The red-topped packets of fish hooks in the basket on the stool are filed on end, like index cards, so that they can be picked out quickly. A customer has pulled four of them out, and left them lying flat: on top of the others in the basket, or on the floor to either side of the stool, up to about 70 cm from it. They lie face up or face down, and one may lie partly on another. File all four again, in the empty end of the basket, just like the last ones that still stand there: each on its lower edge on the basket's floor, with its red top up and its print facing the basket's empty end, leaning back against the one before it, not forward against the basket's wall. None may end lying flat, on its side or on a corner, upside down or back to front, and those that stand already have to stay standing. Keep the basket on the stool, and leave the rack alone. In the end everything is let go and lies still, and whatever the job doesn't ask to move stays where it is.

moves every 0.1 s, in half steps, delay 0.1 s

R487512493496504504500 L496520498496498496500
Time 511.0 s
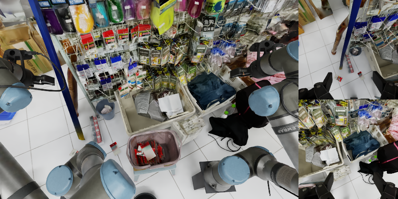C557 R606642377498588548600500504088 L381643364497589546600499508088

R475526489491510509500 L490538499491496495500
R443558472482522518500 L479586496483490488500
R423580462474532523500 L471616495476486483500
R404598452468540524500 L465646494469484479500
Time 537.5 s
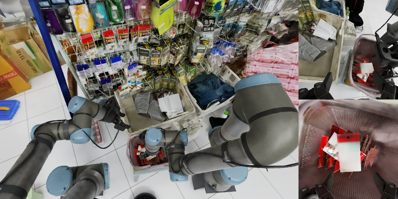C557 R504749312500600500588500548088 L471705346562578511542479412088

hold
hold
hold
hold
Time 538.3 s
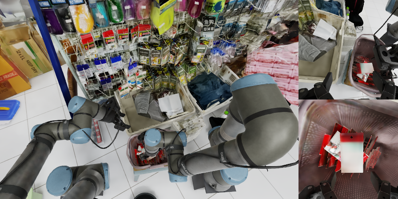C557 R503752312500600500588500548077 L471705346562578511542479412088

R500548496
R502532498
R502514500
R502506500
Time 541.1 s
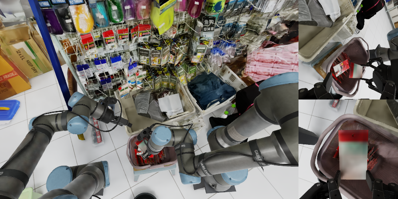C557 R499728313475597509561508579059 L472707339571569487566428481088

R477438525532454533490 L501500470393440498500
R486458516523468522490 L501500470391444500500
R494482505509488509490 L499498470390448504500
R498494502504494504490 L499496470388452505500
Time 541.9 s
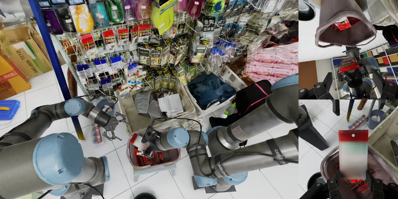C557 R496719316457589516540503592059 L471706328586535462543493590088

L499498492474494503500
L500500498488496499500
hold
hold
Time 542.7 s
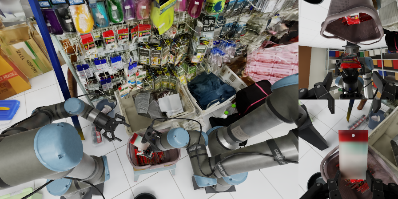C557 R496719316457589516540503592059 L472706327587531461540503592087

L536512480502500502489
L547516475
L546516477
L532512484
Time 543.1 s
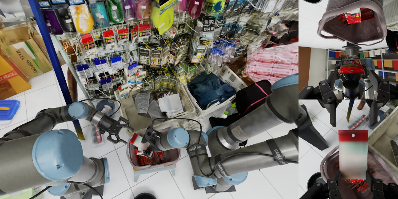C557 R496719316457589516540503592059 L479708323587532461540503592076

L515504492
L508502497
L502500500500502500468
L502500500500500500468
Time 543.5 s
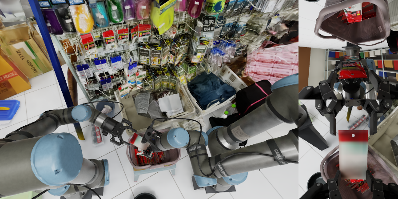C557 R496719316457589516540503592059 L481709322586532461540503592075

L500500500500500500469
L500500500500500500484
L500500500500500500484
L500500500500500500484
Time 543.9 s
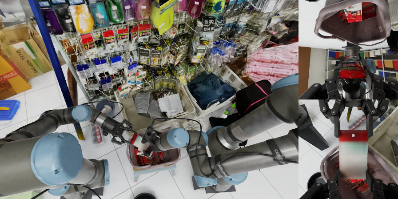C557 R496720316457589516540503592059 L481709322586532461540503592060

R500500502500502500529
R500500502498502500529
R500500502498502500529
R500500498500500500520
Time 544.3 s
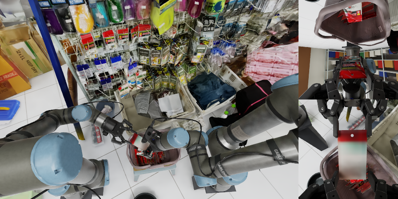C557 R496720317457589516541503591081 L481709322586532461540503592060

R506482495500500500507 L502504500510510503490
R515464494500500500500 L502508500523518504490
R554452518485512496500 L510518499549542509490
R587452543475526491500 L516524500568558513490
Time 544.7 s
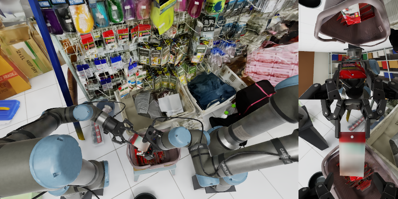C557 R499715316458590515542504591088 L481711322581539457550492586060

R617464573464542488500 L535540492582576511490
R622476581462548486500 L549552484581580507490
R631484588466552488500 L559556483579582491490
R630480586474554487500 L560550493580582479490
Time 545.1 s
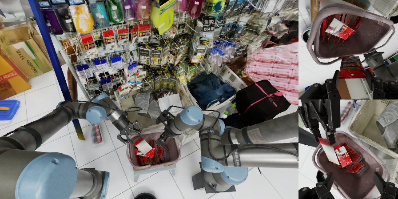C557 R522710331469595504567518572088 L489719320555567451583460539060

R634478584481556490500 L561540501577586471490
R634478580481558492500 L563532505577588473490
R633478574481558496500 L567522507574590478490
R626478568484558498500 L573518508574590480490
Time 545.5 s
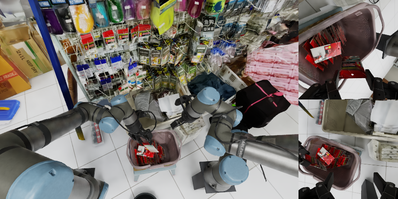C557 R546706346476597502589521541088 L501726321543581461576444467060

R596482552490544499500 L579522507571590490490
R568488535496530498500 L581528507572590500490
R530494515498512498500 L575544508568582518490
R513498507 L570558510568574529490
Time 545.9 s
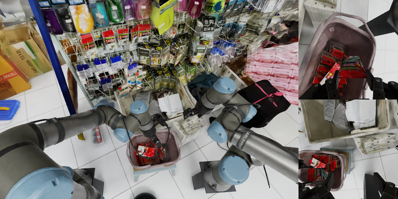C557 R561703353478597503596521520088 L515731322526595481539472412060

L551550508551552524490
L539532506536538514490
L519510504515516504490
L512504501506506501490
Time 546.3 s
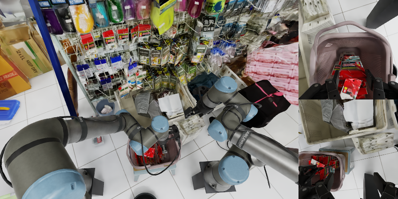C557 R561703353478597503596521520088 L522738323512599502515500401060

hold
hold
hold
hold
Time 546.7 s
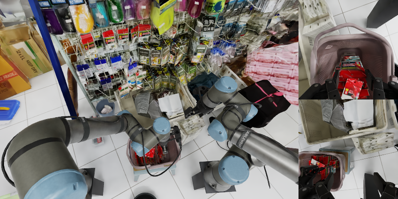C557 R561703353478597503596521520088 L522738323512599502515500401060

L502522500500498502490
L500542500498496504490
L508590501498500502490
L518624500500502498490
L516634498
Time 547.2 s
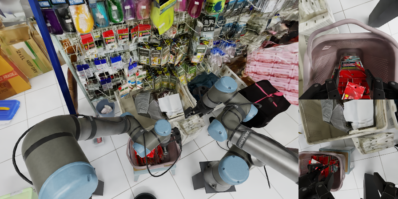C557 R561703353478597503596521520088 L524748324512599501516500401060

L506616497
L498578498
L498554498
L498522498
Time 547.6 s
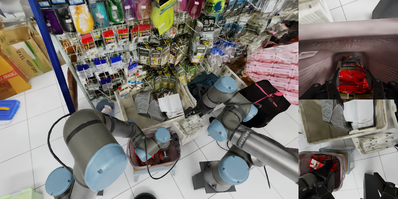C557 R561703353478597503596521520088 L525768323512599502516500401060

L498512498
L498502498500500500514
L498502500500500500513
L498502498500500500513
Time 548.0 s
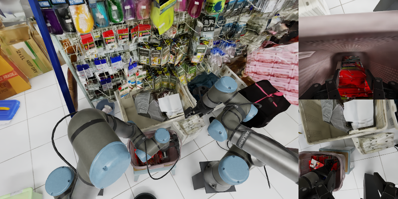C557 R561703353478597503596521520088 L525769323512599502516500401068

L500502500500500500505
L500486500
L500468500
L500424500
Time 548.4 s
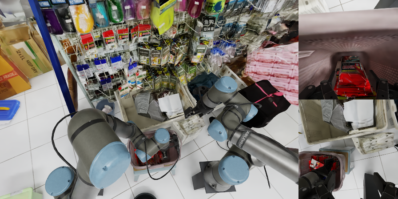C557 R561703353478597503596521520088 L525767323512599501516500401073

L502396502
L482382500504514500515
L464390498506526499515
L413436494507532509514
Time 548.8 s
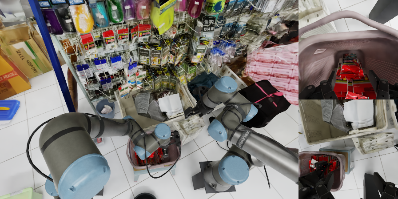C557 R561703353478597503596521520088 L522749323512599502508501400086

L382478491506528517500
L368516487502534520500
L380522487496542515500
L413520492493530509500
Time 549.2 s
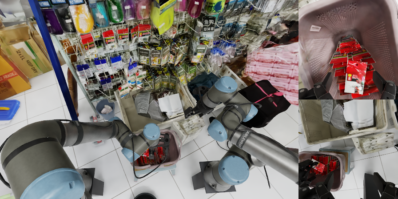C557 R561703353478597503596521520088 L500748320503600502486502401088

L439510495497510506500
L473502497
L488500499
hold
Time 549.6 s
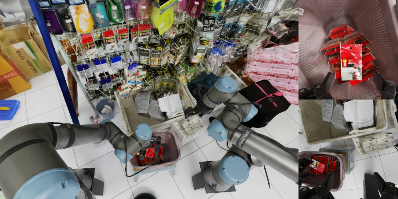C557 R561703353478597503596521520088 L493749319500600500481500402088

hold
L500510502500500500489
L498520502500500500489
L498542500500500500489
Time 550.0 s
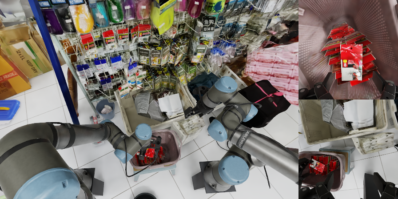C557 R561703353478597503596521520088 L493751320500600500481500402077

L498554498
L500548498
L500532498
L500514498
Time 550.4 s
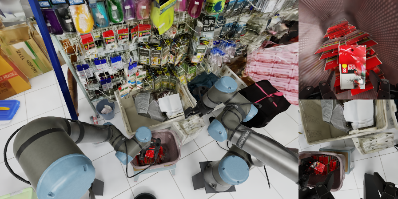C557 R561703353478597503596521520088 L493759320500600500481500402076

L498508498
L500502498500500500468
L500500498500500500468
L500500498500500500469
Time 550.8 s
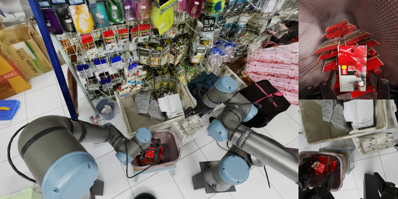C557 R561703353478597503596521520088 L493760320500600500481500402060

L500500500500500500485
L500500500500500500485
L500500500500500500485
L500482500
L500466500
L500452502
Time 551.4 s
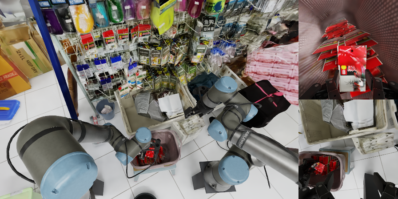C557 R561703353478597503596521520088 L492758319500600500481500402059

L502452502
L502468502
L502486502
hold
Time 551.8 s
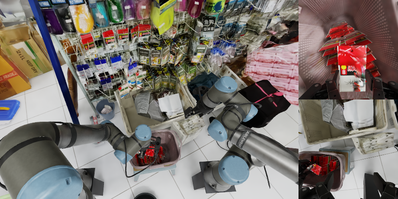C557 R561703353478597503596521520088 L492751319500600500481500402059

hold
R487498493504490502500 L502480502
R474498487507480505500 L502458502
R442494468513456511500 L506434503492492485490
R421494457518440516500 L511426507484484468490
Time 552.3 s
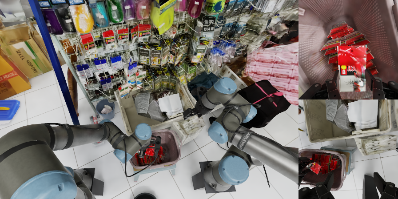C557 R556703351475597504592523531088 L493745319502600499482499402059

R399490441524422519500 L530416519477482438490
R396488437529420521500 L546412529475484418490
R394486431531418523500 L554396532482490409490
R396484433533418524500 L551386528490496415490
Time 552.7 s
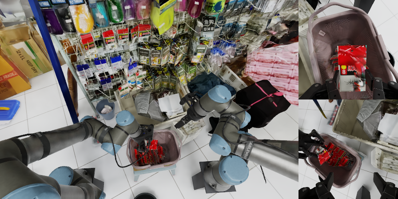C557 R537701340460592504561524575088 L500729323547587486490490401059

R404484434535424524500 L536404520497500438490
R410484434535428524500 L524434515499498456490
R434488451526450517500 L509470507498498480490
R454492465517464512500 L502488504499498492490
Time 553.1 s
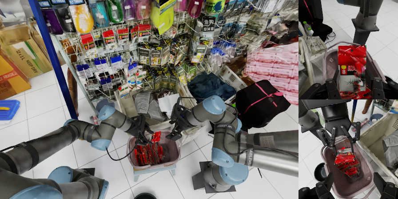C557 R521698328446584501518511598088 L506715326572567486488492401059

R482498486509486505500
R493502493504494502500
hold
hold
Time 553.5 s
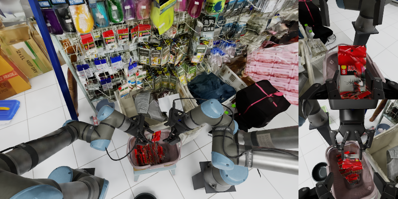C557 R518697327444583500512508599088 L506715326572568486488492401059

hold
hold
hold
R494508501500500500489
R488516501500500500489
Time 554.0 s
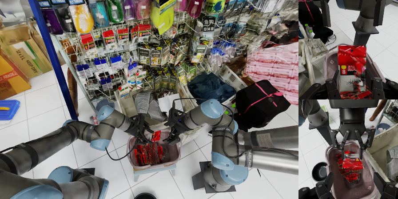C557 R518698327444583500512508599088 L505715326572568486488492401059

R474534501498500500489
R466544502
R470542501
R478530500
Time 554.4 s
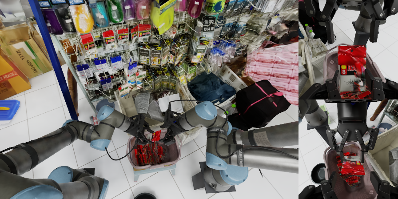C557 R513704327444583500512509599077 L505715326572568486488492401059

R490514499
R496508498
R502500500500500500467
R502500500500500500467
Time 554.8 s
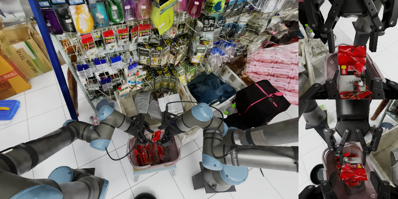C557 R511706327444583500512509599076 L505715326572568486488492401059

R500500500500500500468
R500500500500500500483
R500500500500500500484
R500500500500500500484
R500500500500500500484 L500500500502502500529
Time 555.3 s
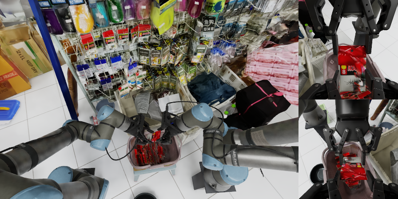C557 R512706327444583500512509599060 L505715326572568486488492401059

L500500500502502500529
L500500500502502500529
L500500500500500500518
R502506500494512497490 L492492501500500500507
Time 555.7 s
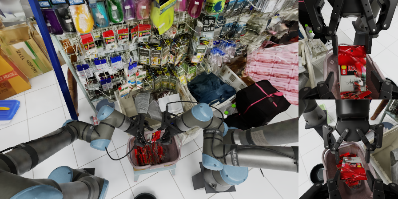C557 R512706327444583500512509599060 L505715326572568486487493401088

R502510500485524494490 L484484502
R508526497468554483490 L466468506
R510536497455576479490 L455458509
R514546496449598474490 L459460509
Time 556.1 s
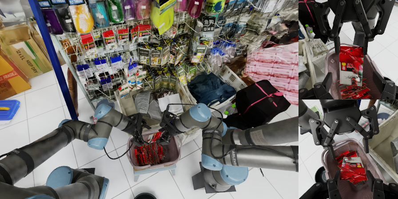C557 R513710326451587500541523588060 L500710327572568486488492401088

R516548498449604474490 L470472505
R518548496454608471490 L486488502
R519548494458610468490 L494494503
R521546494466612468490
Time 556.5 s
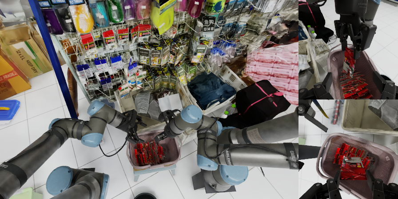C557 R515718326466594500586531541060 L496707328572568486488493401088

R526546495472614467490
R526546495482616468490
R524544495486616467490
R521546494493618471490
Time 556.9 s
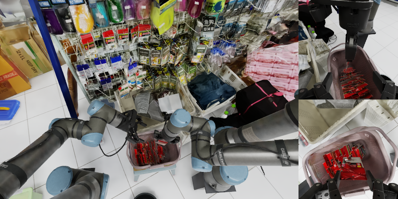C557 R520727324490599502591510459060 L497706328572568486488493401088

R520548496497618472490
R515548494503614475490
R514544496505610477490
R510532497506582483490
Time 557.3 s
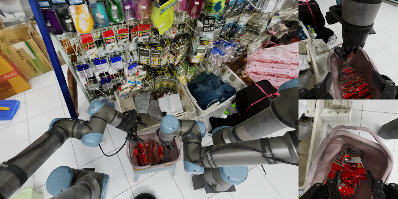C557 R523735323506600502547499412060 L497707328572568486487493401088

R506520499507556487490
R502508500503524494490
R502502500502510498490
hold
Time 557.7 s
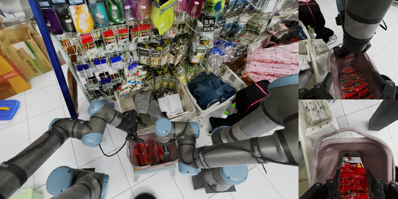C557 R524738323514599502516500401060 L497707328572568486487493401088

hold
hold
hold
R496512500500498502490
R490524499498496504490
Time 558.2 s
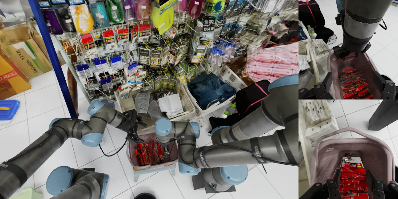C557 R524738323513599502516500401060 L497707328572568486487493401088

R504560504500500500490
R521586508500506496490
R523610507502506496490
R508616503
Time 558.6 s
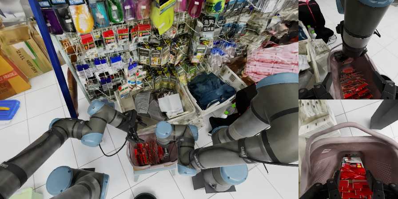C557 R526752324514599502515500401060 L497707328572568486487493401088

R502598500
R502574500
R502544500
R502532500
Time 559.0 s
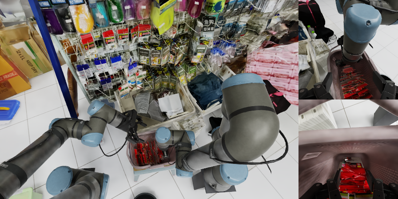C557 R526767324514599502515500401060 L497707328572568486487493401088

R502516500
R500506500
hold
hold
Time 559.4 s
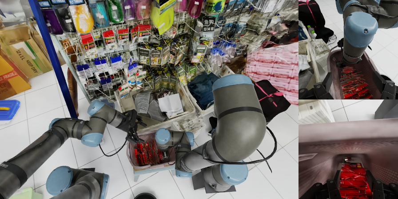C557 R526769324514599502515500401060 L497707328572568486487493401088

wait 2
R500502500500500500514
R500502500500500500513
R500502500500500500513
R502502500500500498507
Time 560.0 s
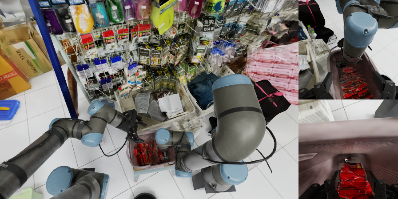C557 R526769324514599502515500401073 L497707328572568486487493401088

R502488500
R500472500
R498434500
R498406500
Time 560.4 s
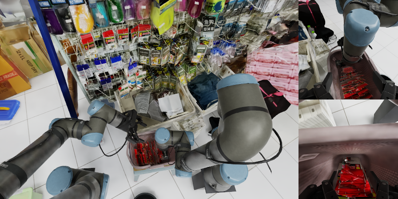C557 R526764324515599502515500401073 L497707328572568486487493401088

R498378500500500502515
R498370500500500502515
R498374500500500502515
R498382500
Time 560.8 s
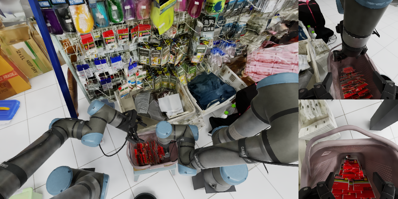C557 R526742324514599502515500401088 L497707328572568486487493401088

R500416500
R498442500
R500476500
R498488500
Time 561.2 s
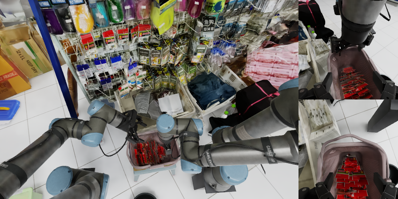C557 R526729324514599502515500401088 L497707328572568486487493401088

hold
hold
hold
hold
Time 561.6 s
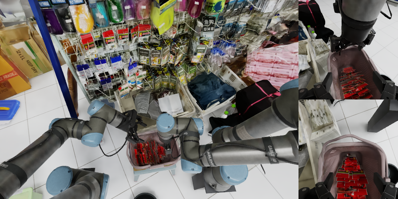C557 R526729324514599502515500401088 L497707328572568486487493401088

hold
hold
hold
hold
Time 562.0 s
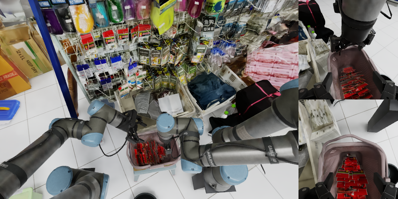C557 R526729324514599502515500401088 L497707328572568486487493401088

hold
hold
hold
hold
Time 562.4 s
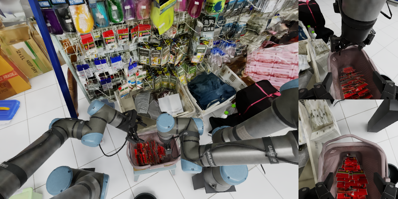C557 R526729324514599502515500401088 L497707328572568486487493401088

done
